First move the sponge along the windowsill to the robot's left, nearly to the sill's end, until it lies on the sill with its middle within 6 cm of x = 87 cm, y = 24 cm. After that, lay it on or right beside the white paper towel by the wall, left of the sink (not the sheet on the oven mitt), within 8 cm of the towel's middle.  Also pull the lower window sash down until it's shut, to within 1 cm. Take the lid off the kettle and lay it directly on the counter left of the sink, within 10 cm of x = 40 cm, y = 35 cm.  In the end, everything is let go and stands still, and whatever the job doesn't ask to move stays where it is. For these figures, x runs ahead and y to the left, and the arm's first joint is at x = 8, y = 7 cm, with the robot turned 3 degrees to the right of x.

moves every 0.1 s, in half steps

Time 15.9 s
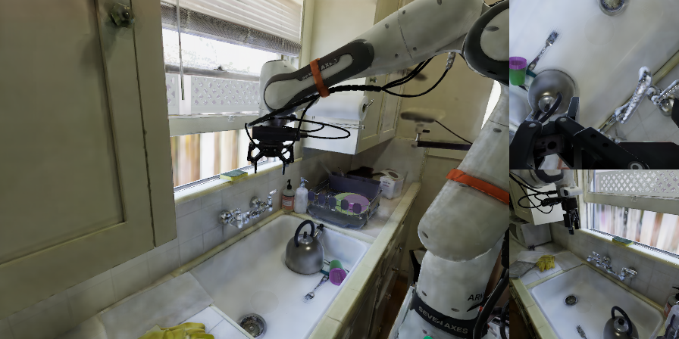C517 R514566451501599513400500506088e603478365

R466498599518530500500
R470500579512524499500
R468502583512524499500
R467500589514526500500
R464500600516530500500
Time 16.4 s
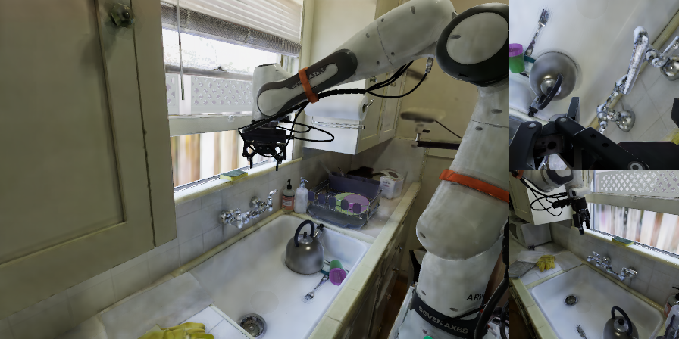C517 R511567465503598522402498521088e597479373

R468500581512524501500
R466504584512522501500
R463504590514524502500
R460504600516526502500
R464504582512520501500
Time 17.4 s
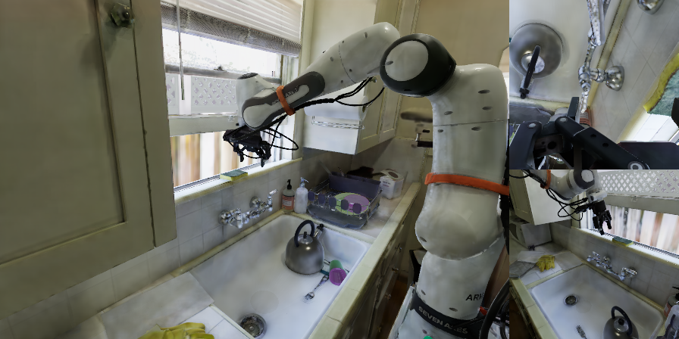C517 R500570493507594534410491542088e585486393

R456518581506514499500
R452516581506514497500
R455516571506512497500
R458516561504510497500
R463514552502508496500
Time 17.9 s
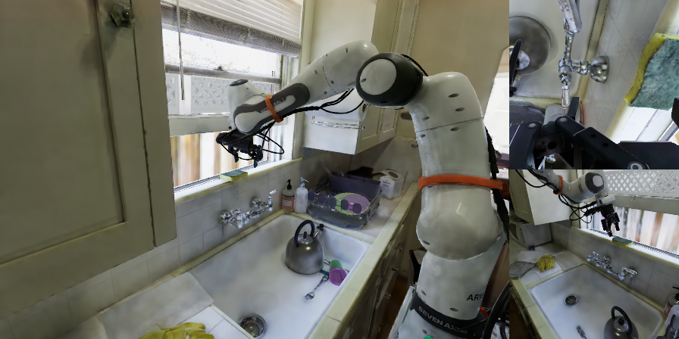C517 R493574504508593537412490546088e578493402

R468510545502508496500
R473506539502506496500
R476504533502506496500
R480502530502506496500
R482502528502506496500
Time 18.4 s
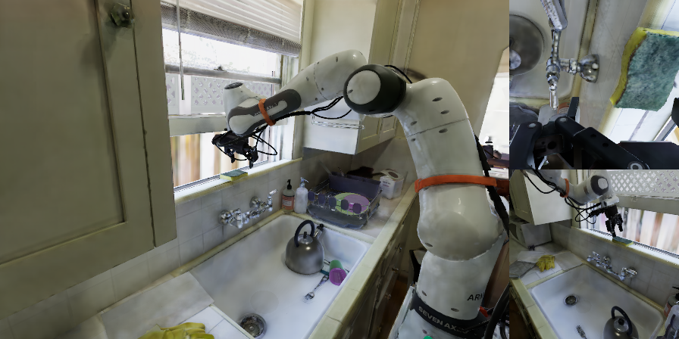C517 R489576509509593536412490547088e574499407

R485502526502506496500
R485502526502504496500
R487502523
R492500517
R494498513
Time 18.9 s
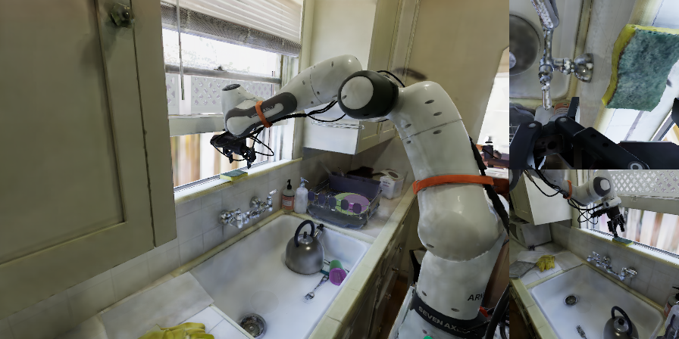C517 R487577511509593537413489547088e572501409

R497496510
R499494508
R499494508
R499496506
R497498506
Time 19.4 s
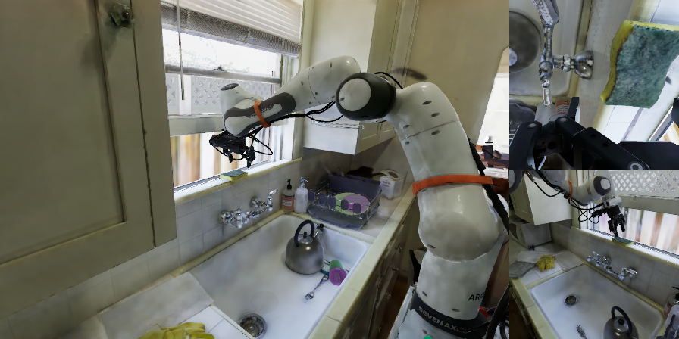C517 R487576512510592537413491548088e571502409

R498500504
hold
hold
hold
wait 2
R487518505497500496500
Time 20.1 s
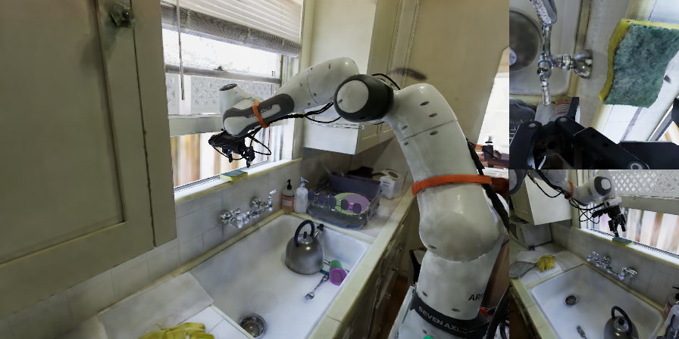C517 R487576513511592537413491549088e570504410

R476532511495500493500
R472536513495500493500
R470542516497498494500
R476542517497498496500
R480536518
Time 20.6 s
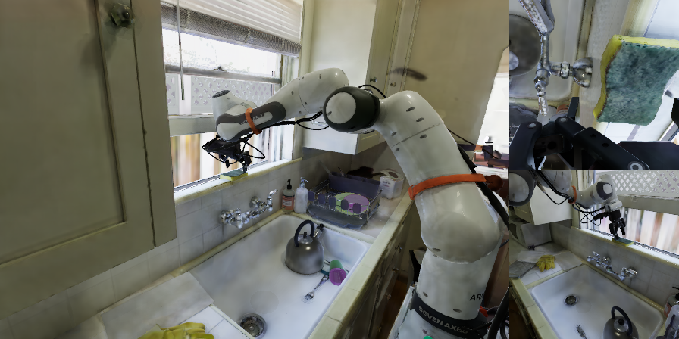C517 R484583513515593535413496550088e565510413

R484526514
R490520513
R493516509
R495516507
R495516505
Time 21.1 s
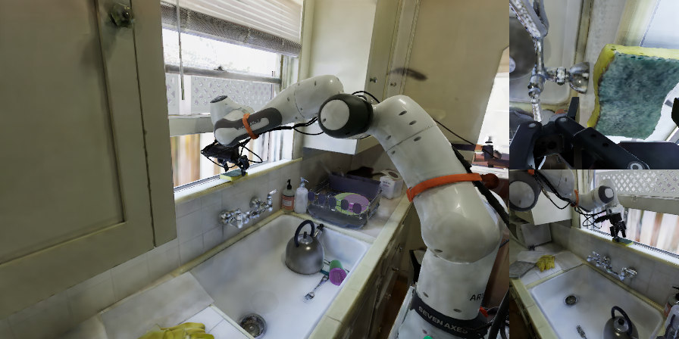C517 R482588515516593534413497550088e563514414

R495518505
R495516505
R493510507
R493506507
R493502507
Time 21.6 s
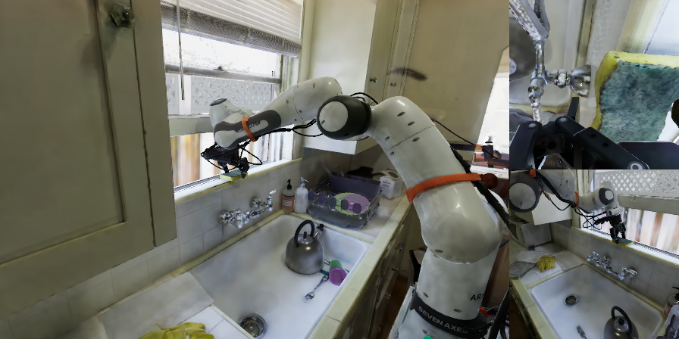C517 R482590515517593533413498550088e562515415

R493500507
R493500507
R493500507
R493500505
R496502503
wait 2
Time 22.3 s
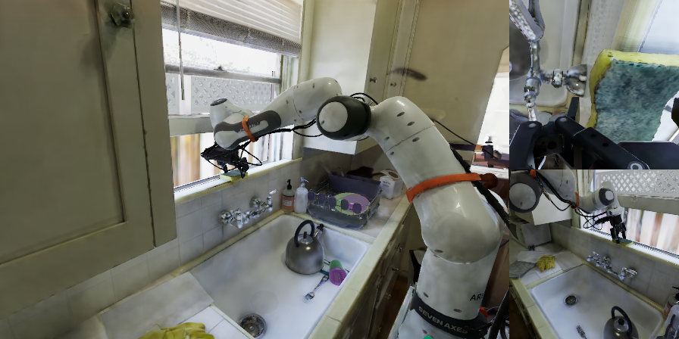C517 R482590515515593534413496549088e562515415

hold
hold
hold
R502498500498498498460
R502498500498498498460
R502500500500498498460
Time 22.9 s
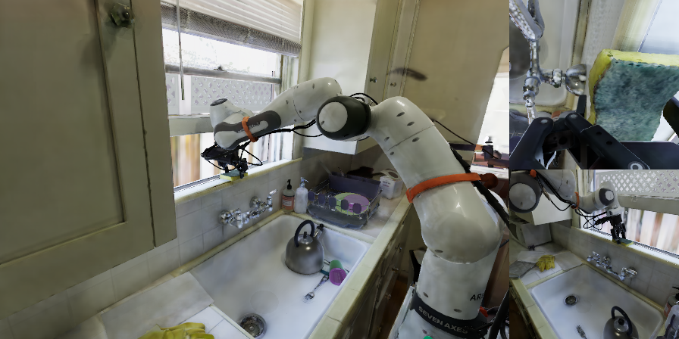C517 R482590516515593534413496549071e562515415

R502500498500500498460
R502500498500500498460
R502500498498500498460
R502502498498500498460
R502500498498500500460
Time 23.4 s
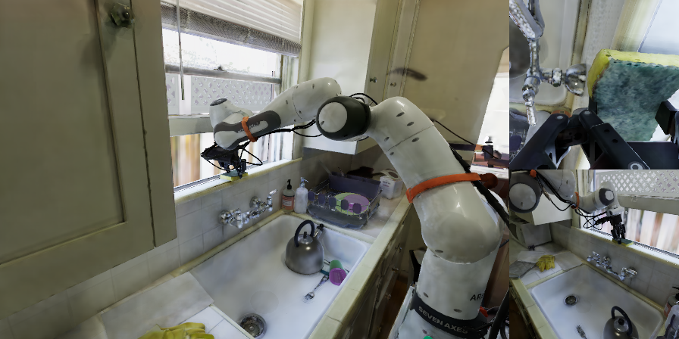C517 R481590516515593535413496548057e562515415

hold
hold
hold
hold
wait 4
R499478492500496500490
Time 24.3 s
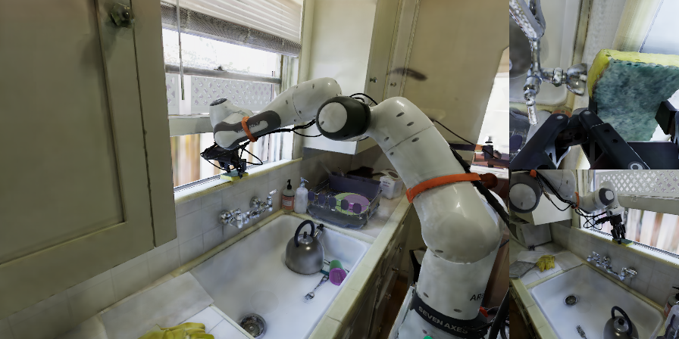C517 R482590516516593534412497548057e562515415

R498456484500492500490
R482454468500478500490
R468458452500466500490
R457470438500458500490
R454482432500452502490
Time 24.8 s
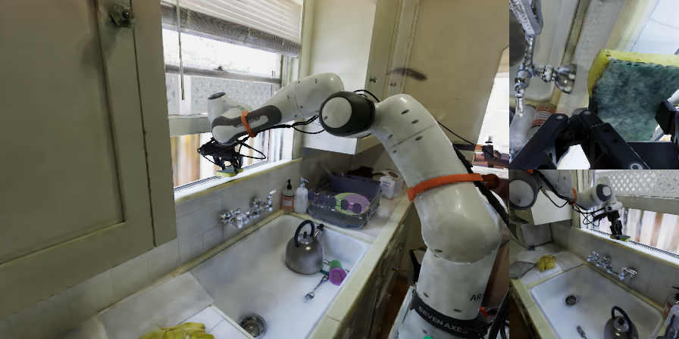C517 R476585511510593536406497533057e563512413

R452488430502450502490
R454490430502448500490
R453490426502450500490
R451490422502452500490
R463490437504464502490
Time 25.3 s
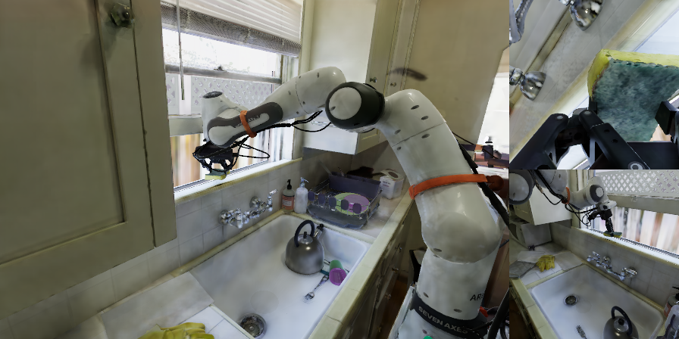C517 R464584499499593536400497503057e564508409

R464490435504468502490
R458490430504470500490
R451490423504470500490
R446490417504474500490
R442490416504478500490
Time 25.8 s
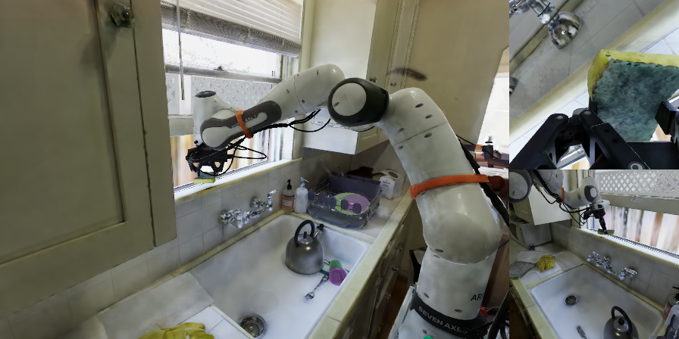C517 R454584487492594534401497486057e563507407

R443490419506482503490
R443490421506484503490
R441490424506484501490
R440492426506486501490
R456492448506490501490
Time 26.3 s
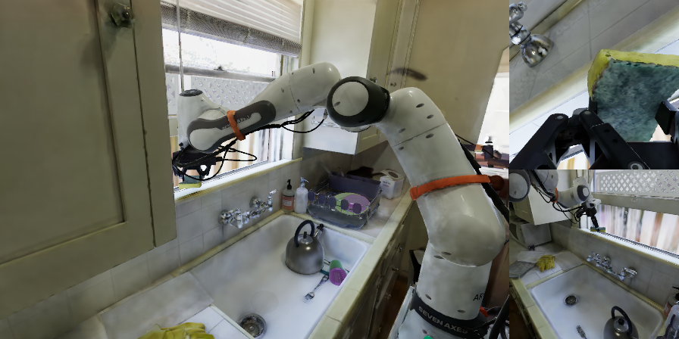C517 R443584472489593534403497476057e559507403

R457496456506492501490
R460498465504494500490
R460502467504494500490
R462502467504494500490
R467502474504496500490
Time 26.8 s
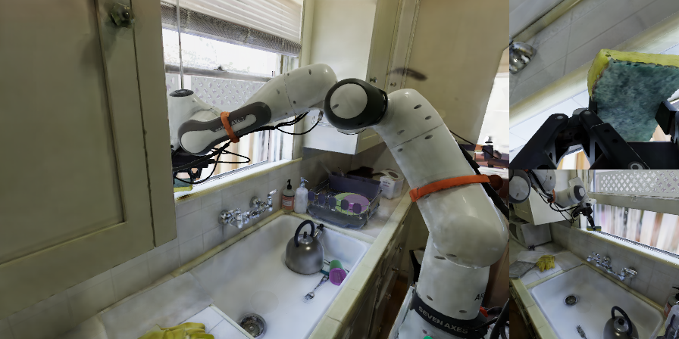C517 R436584465487593533404497471057e557508401

R476506483
R481510492
R486514496
R486516498
R486510498
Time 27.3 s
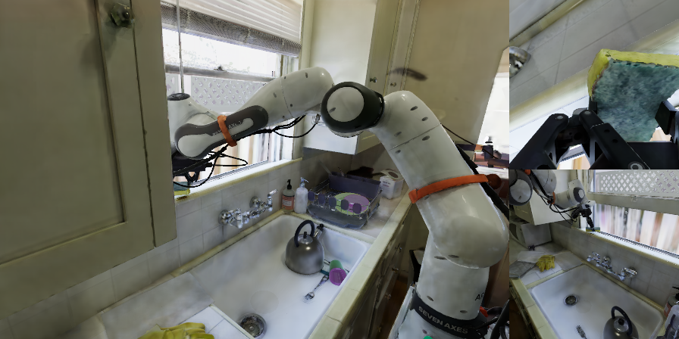C517 R435587463487594533405498470057e555510401

R486510498506500503490
R486510498505500505490
R488506499505500505490
R488502499505502505490
R488500499505502505490
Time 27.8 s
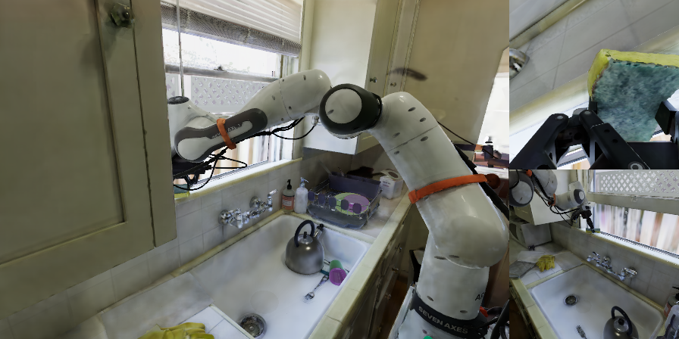C517 R435589463488594532405498470057e554511401

R488498499505502505490
R488496499505502505490
R488496499505502505490
R490498499505502505490
R494500497
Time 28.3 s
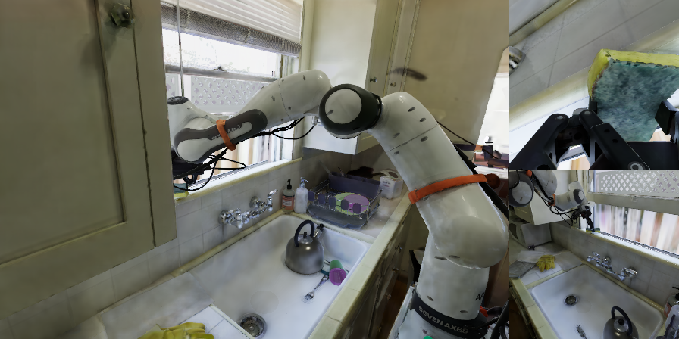C517 R433589463486593534405497470057e554511401

hold
R504502500
R506500501
R506500501
R504498498
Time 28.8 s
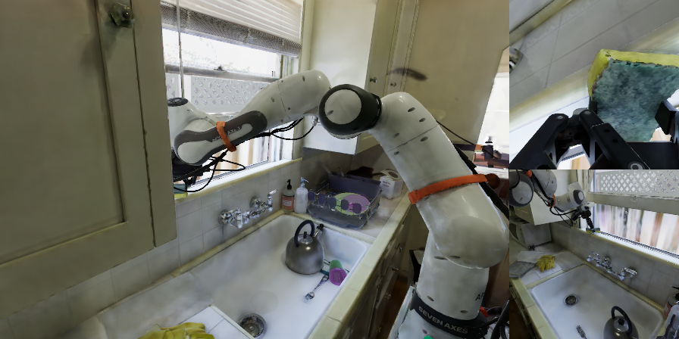C517 R433589463486593535405497470057e554511401

R504498498
R504496498
R504496498
R504496498
R504496498500500500531
R504496498500500500531
R504498498500500500531
R502498500498500500524
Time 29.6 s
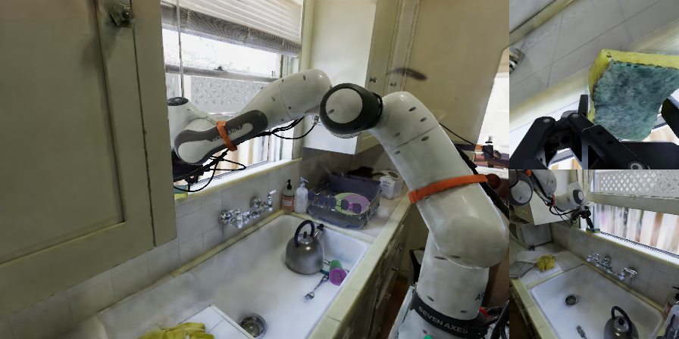C517 R433589463486592535405497470077e554510400

R502500500498500500515
R500502500498500500506
hold
hold
hold
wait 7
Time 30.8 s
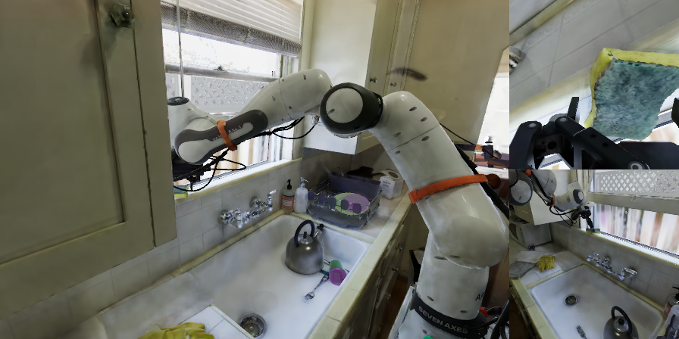C517 R433589463486593535405497470088e554510400

hold
R498502500500500500460
R500502500500500500460
R500502500500500500460
R500502500500500500460
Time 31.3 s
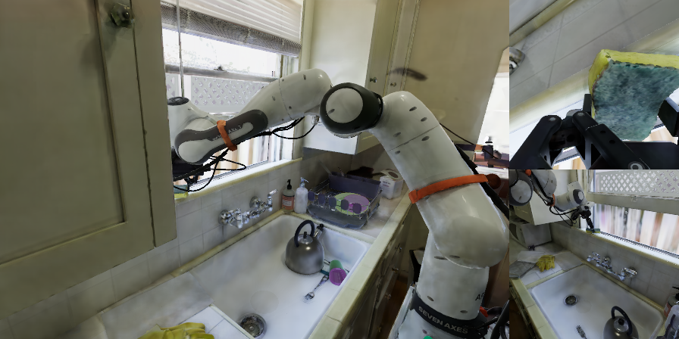C517 R433589463486593535405497470061e554510400

R500502500500500500460
R500502500500500500460
R500502500500500500460
R500502500500500500460
R500502500500500500460
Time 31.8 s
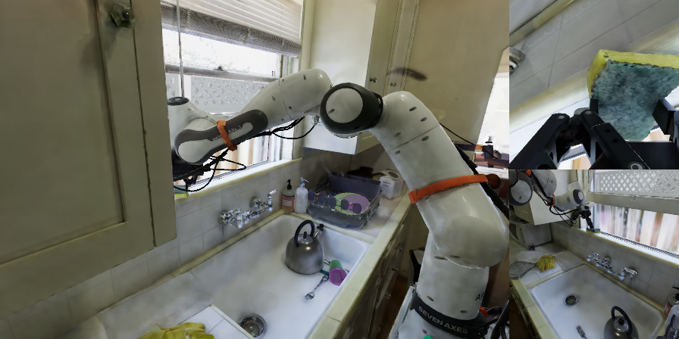C517 R433589463486593535405496470055e555510400

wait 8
R507476491500498500490
R513452479500494500490
R528452453500488500490
R543458431500480498490
R557468414502476498490
R550476434502480498490
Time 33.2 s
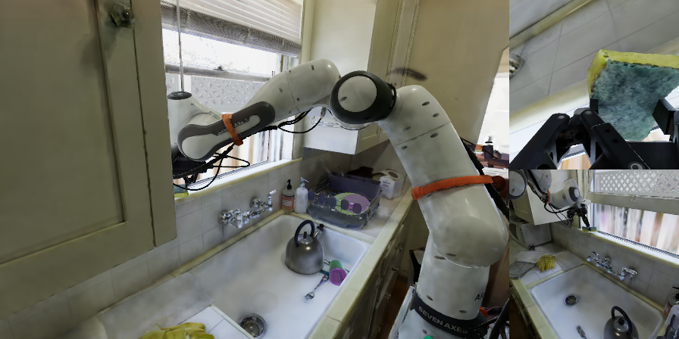C517 R435585454483593533407496463055e559504398

R555488432502480500490
R553496428502478500490
R554502420502476500490
R548498439502482500490
R540508438502482500490
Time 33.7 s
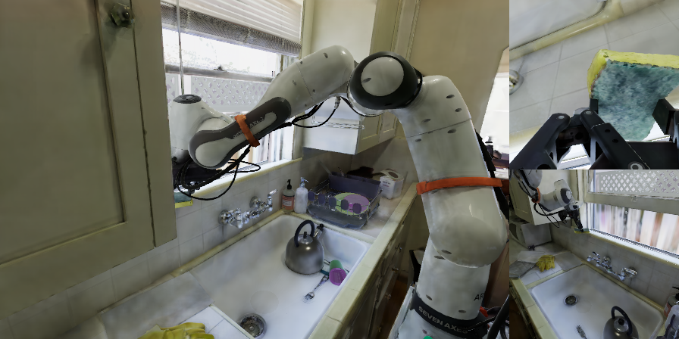C517 R441587441480593531412497453055e566496393

R532522439502480502490
R529540429502478502490
R525534445502482500490
R516544450502484498490
R503548456504484500490
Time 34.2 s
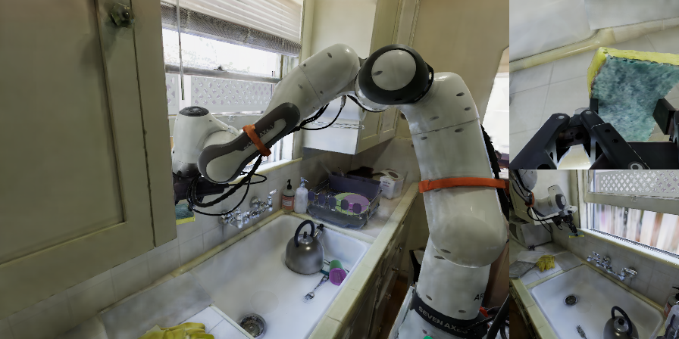C517 R444595430478594527417496445055e568494390

R493554457506484503490
R490540469506488503490
R484548468506490503490
R478554469505492505490
R472566464505492505490
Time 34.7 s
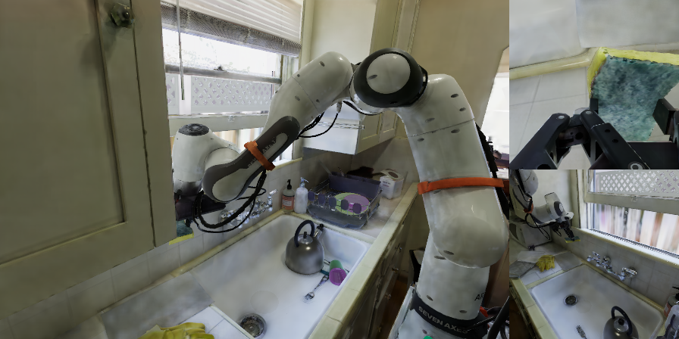C517 R444606422476594526422497438055e565496391

R477552473503494504490
R475556471503494504490
R473556471505492505490
R470564466505492505490
R473548475505494505490
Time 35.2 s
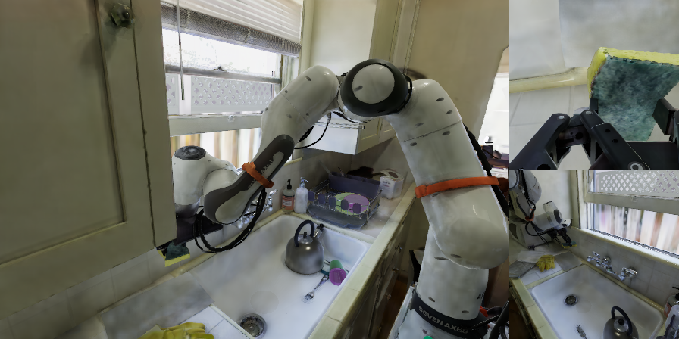C517 R442619414475594524425497434055e559500392

R469552472503494504490
R465556474505492507490
R461564469505492507490
R461576469505492507490
R461584471503492506490
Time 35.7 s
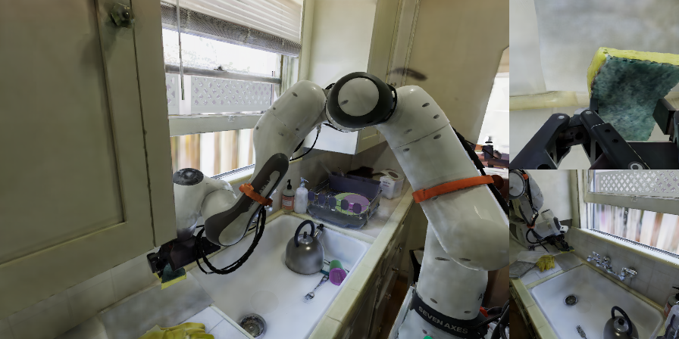C517 R440632407474594522429497429055e553506392

R460574479503494506490
R463572489505496507490
R466564498505498507490
R468556500505498507490
R469536502505500507490
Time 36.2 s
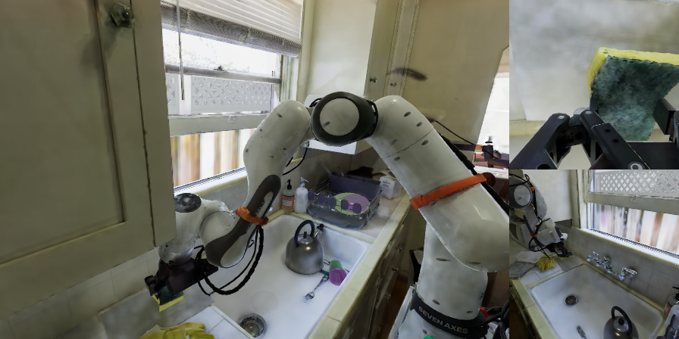C517 R439646404473594521431497428055e546515392

R471528505505500507490
R473522505505500507490
R473520505505500507490
R475518505505500507490
R475516505505500507490
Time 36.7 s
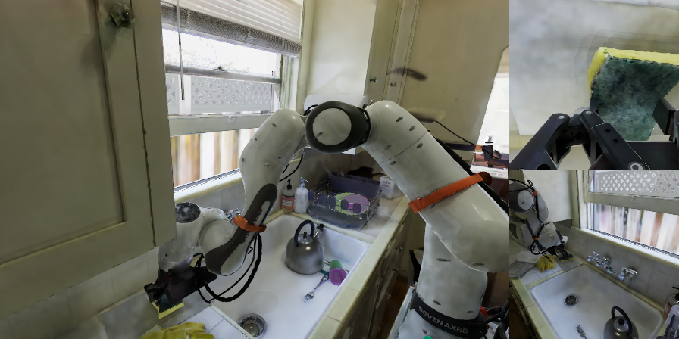C517 R438652404473594521431497428055e544519392

R475512505505500507490
R477512505505500507490
R477512505505500507490
R477510505505500507490
R477504503505498507490
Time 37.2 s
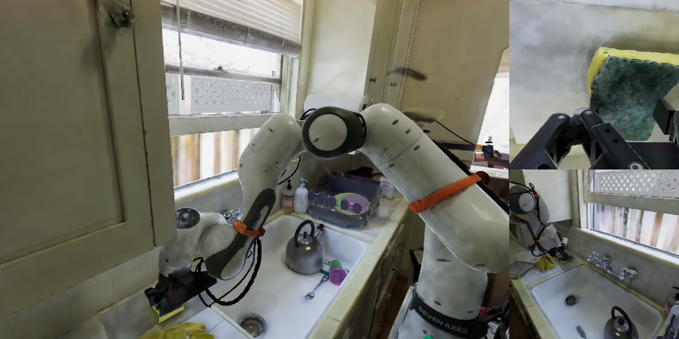C517 R438655404473594522431497428055e542521391

R477498503505498507490
R479494504505500507490
R479494506505500505490
R479494506505500505490
R483494504503500504490
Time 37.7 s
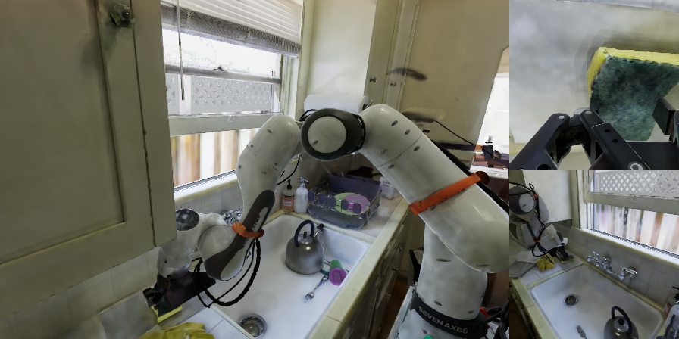C517 R436655404472593523431497428055e542522391

R488498503
R494500501
hold
hold
hold
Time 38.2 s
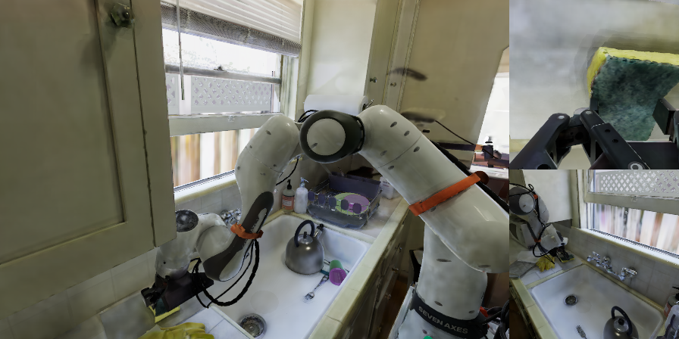C517 R435655404471593524431497428055e541522390

hold
R502498500500500500533
R502498500500500500533
R502498500500500500533
R502498500500500500526
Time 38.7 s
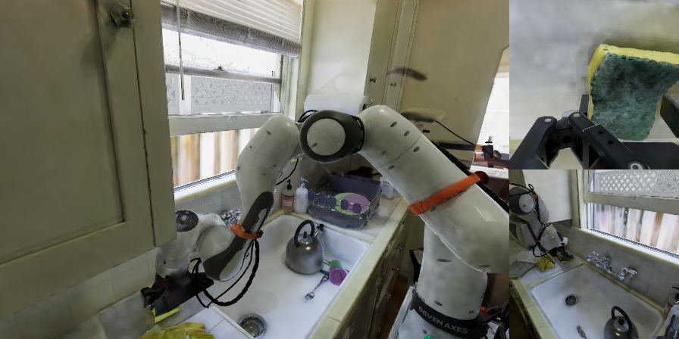C517 R435655404471593524431497428076e541522390

R502500500500500500517
R502500500500500500508
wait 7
R513468492
R522438483
R538400488498506502500
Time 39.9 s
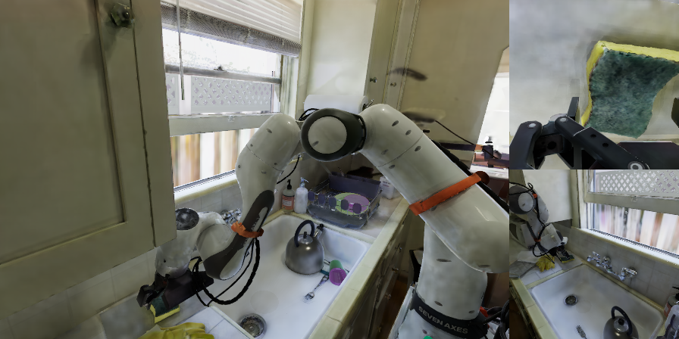C517 R434652404470592524431496428088e543520390

R553372496494512503500
R570358521487522506500
R583356542481530508500
R592360558477534509500
R593366562476534511500
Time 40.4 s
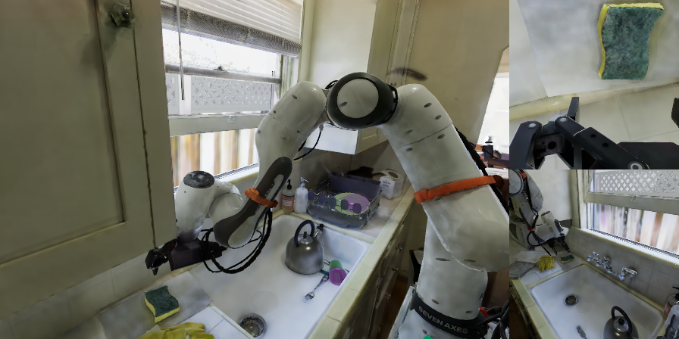C517 R441628411466592521421484441088e556503390

R591372559476532513500
R590374557478532513500
R586376557480530514494
R582376558482530514494
R577378562486530516490
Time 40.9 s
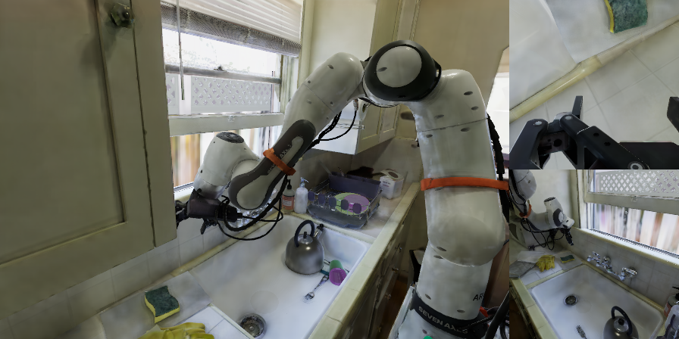C517 R452604426459590517412467465081e574490389

R575380566488530517494
R574384569490528519488
R570388571490528519492
R567390575492528519486
R563392574493530521491
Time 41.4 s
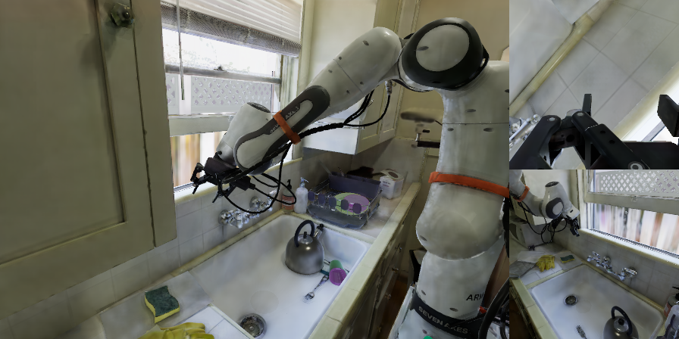C517 R461582442450584521413451489063e586482381

R561392576493530521484
R559394576493530521491
R557394577493528521484
R555396579493528521491
R551394581493528521483
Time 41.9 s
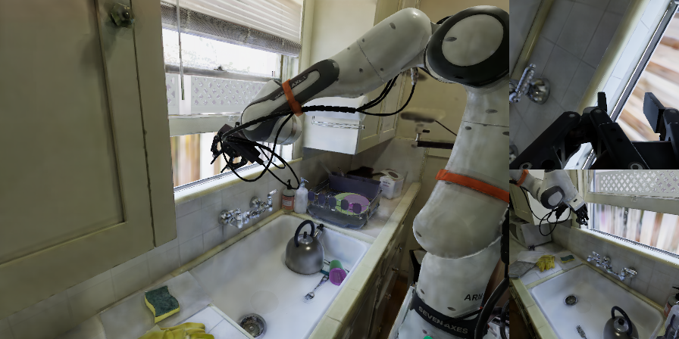C517 R470560460442576531423437510040e593479373

R546394582491528521491
R540394583491528521485
R536396587489528521492
R529400590487526521486
R525404594487524521493
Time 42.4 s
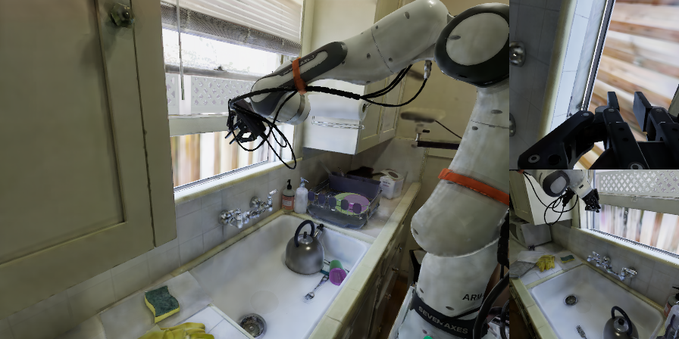C517 R478540479439568542436427525019e597479372

R518408601490522519489
R511412606490520519494
R500420615492516517489
R495426624494514515495
R487442619495510511492
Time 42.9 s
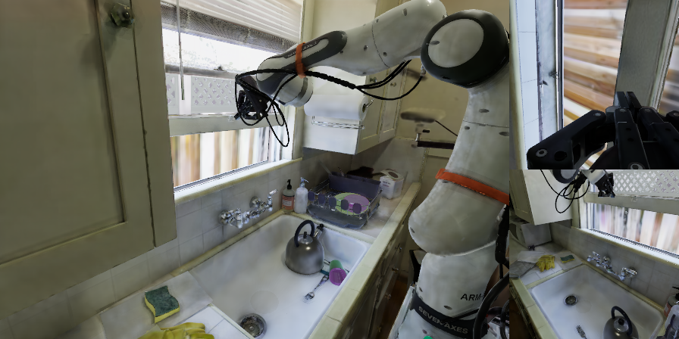C517 R483522499438560550450420534006e596479377

R485454609495508507500
R481466592495504505500
R481474574495502505500
R481478560
R484482550496500502500
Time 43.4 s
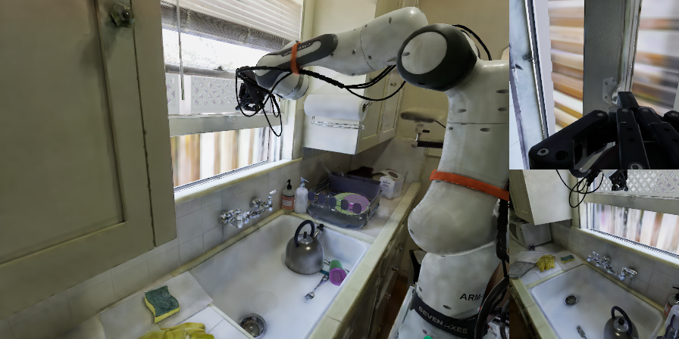C517 R483515514438558553455418536002e593482387

R485484542496500502490
R488488535
R488492529
R489494527496498500500
R489494525
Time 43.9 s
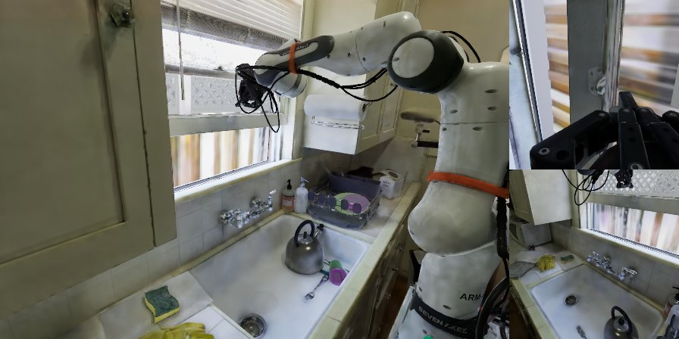C517 R482512519438557554456418536000e591484391

R491494523496498500500
R491496523
R492498517
R491500511
R491502507
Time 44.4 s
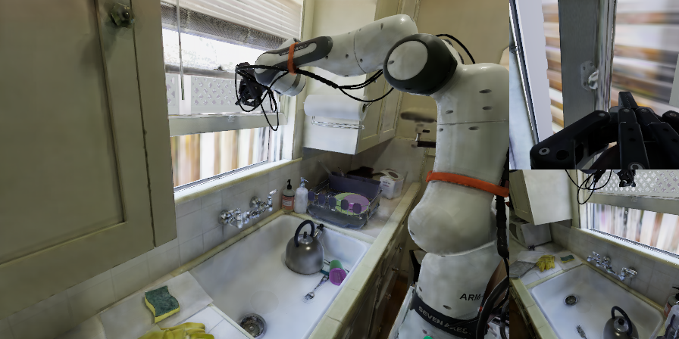C517 R482511522438556555457417536000e590485393

R491504505
R492504503
R494504503
R494504503
R496502503
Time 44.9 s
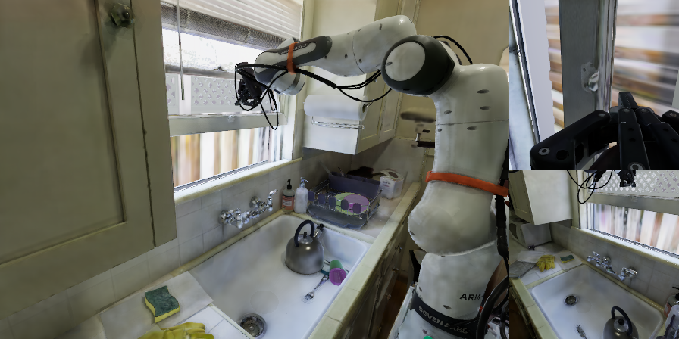C517 R481511522438558553456418537000e590485394

R498502502
hold
hold
hold
hold
